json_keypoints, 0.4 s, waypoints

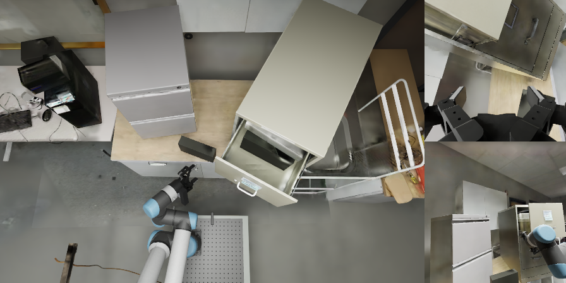R 362 -56 444, 65 -65 -40, -56 -6 -82, 85. Camera 120 -141 1720, 30 0 -95, 0 -100 0
{"arm": {"points": [284.2, 22.4, 491.3, 391.3, -52.7, 486.8, 332.3, -58.5, 400.3]}}

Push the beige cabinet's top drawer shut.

{"arm": {"points": [247.3, -43.6, 555.3, 325.7, -142.7, 589.8, 296.9, -145.1, 488.8]}}
